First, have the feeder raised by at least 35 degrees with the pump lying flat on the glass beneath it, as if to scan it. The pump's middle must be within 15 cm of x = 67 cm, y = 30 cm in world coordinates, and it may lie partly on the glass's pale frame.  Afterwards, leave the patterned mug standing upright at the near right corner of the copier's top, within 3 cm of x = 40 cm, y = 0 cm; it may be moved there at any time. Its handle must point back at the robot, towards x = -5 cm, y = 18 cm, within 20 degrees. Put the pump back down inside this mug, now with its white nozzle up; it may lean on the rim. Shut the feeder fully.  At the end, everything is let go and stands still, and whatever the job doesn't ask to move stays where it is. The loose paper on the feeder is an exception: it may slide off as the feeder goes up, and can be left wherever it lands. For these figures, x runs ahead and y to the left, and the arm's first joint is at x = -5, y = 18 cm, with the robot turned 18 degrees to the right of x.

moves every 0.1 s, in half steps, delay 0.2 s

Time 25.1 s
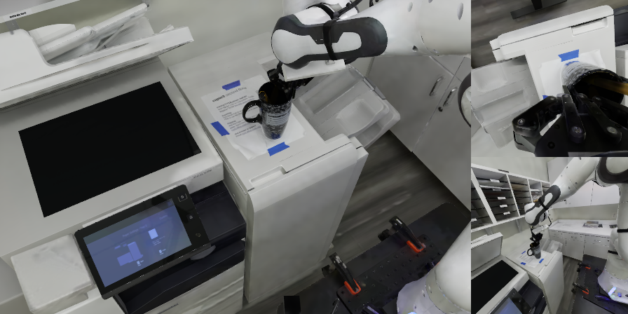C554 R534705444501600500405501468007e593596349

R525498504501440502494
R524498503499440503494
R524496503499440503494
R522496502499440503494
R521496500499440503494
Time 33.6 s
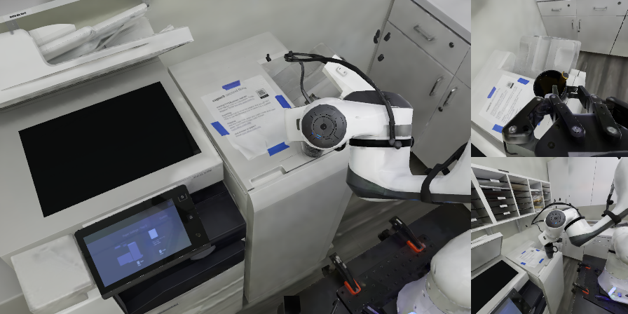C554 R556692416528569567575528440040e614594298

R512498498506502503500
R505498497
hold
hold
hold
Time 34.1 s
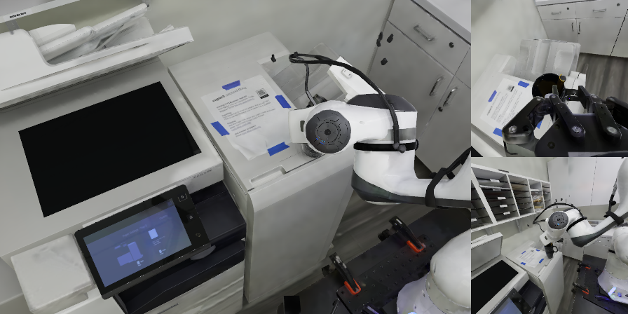C554 R558691416528567569574531440040e615595296

hold
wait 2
R504512511497498499500
R510522522496498500500
R518536536492498502500
R522550547491498505500
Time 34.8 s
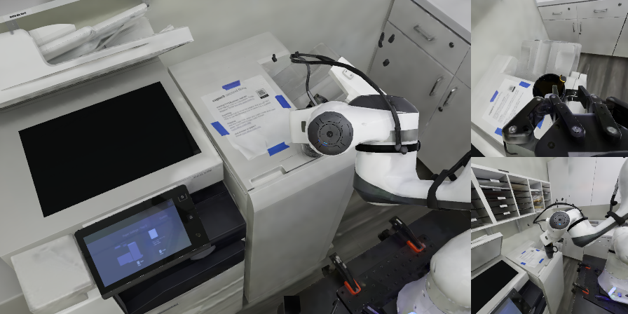C554 R559692417527566570575532441040e614595297

R521556550491498505500
R518558549490500503500
R511552540492500502500
R503542535494502501500
R495524528
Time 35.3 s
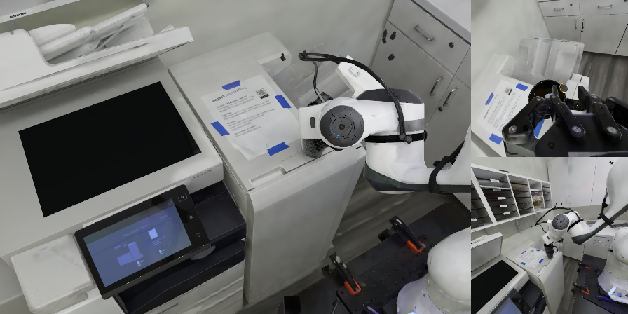C554 R564699424525569568575531441040e610593301

R492512523
R489506517497500502461
R490502515498500501461
R493502513498500501463
R495502512498500501472
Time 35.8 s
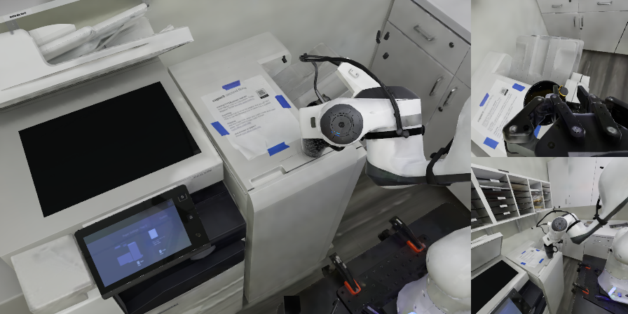C554 R564702426525569567575531441028e608592306

R498504508498500501481
R499504503498500501483
R500504500498500501483
R500506496500500500483
R502506495
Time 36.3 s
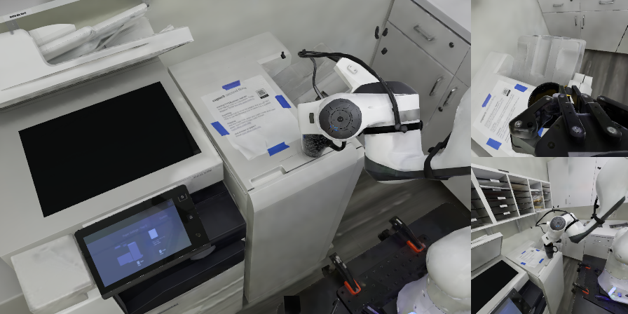C554 R563702428524570567574531441017e607591308

R502506495
R502506495
R501506493
R501488493
R501470493
R501432493
R502396492
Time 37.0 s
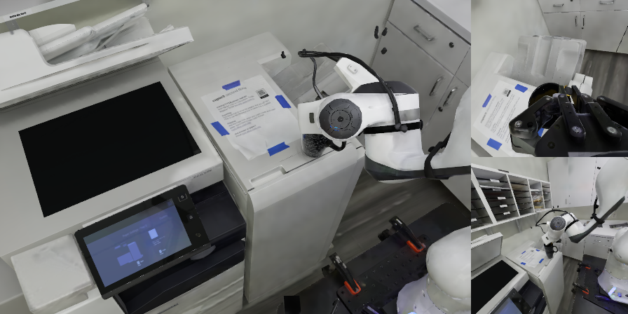C554 R563701428524570567574531440017e609592307

R505354493
R507326492
R509358491
R510356485
R511356483
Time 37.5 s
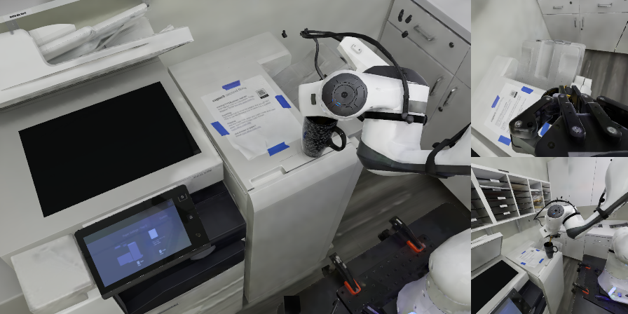C554 R562682428524570567574532440017e616594300

R509354483
R507356484
R506396485
R506434485
R507464487
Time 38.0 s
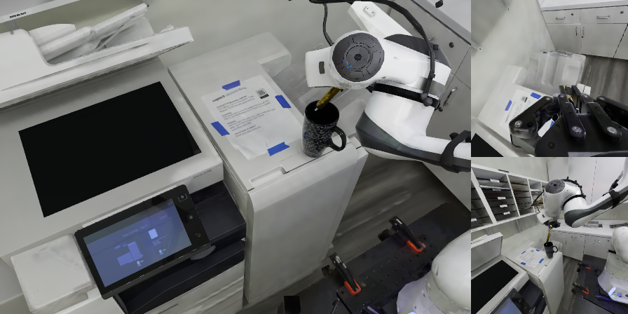C554 R562663427525569568574532441017e622597294

R505478488
R505478488
R505478488
R504478491
R502482492
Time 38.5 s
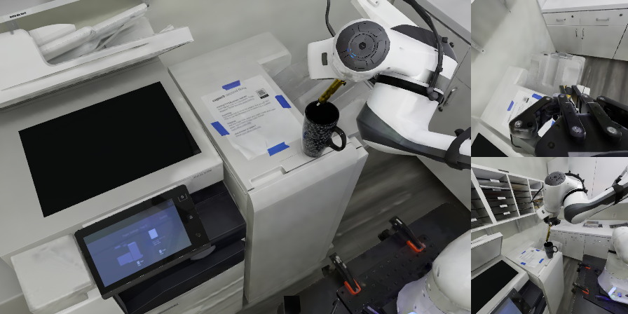C554 R563661426525570567574531440017e623597292

R503490494
R503498496
hold
R501506502
R501506502
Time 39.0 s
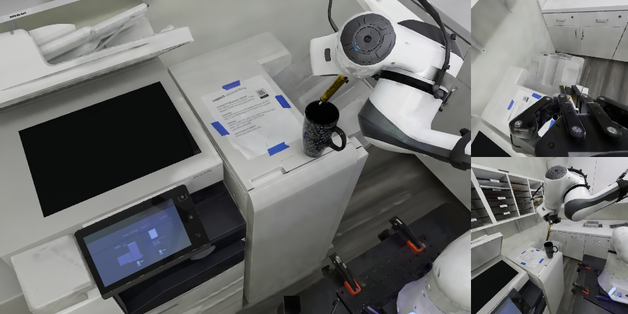C554 R563658425524570567574531441017e624598291

R500506500
R500506500
R498506501
R498504501
R498504501
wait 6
